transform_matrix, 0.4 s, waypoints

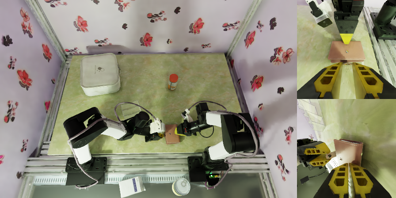R 162 -163 29, -6 76 -64, 2 -64 -77, 0. L 154 -76 43, 4 -83 -56, -100 -7 2, 21. Camera -170 0 972, 50 -1 -87, -1 -100 0
right matrix: 0.998 0.022 -0.059 0.162 0.059 -0.643 0.764 -0.163 -0.021 -0.766 -0.643 0.029; gripper: 0.000
left matrix: 0.054 -0.998 0.043 0.154 -0.555 -0.066 -0.829 -0.076 0.830 0.021 -0.557 0.043; gripper: 0.021

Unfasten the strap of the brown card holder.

right matrix: 0.997 0.020 -0.071 0.156 0.064 -0.713 0.698 -0.172 -0.036 -0.701 -0.712 0.014
left matrix: 0.050 -0.997 0.061 0.156 -0.583 -0.079 -0.809 -0.068 0.811 0.005 -0.585 0.038; gripper: 0.019
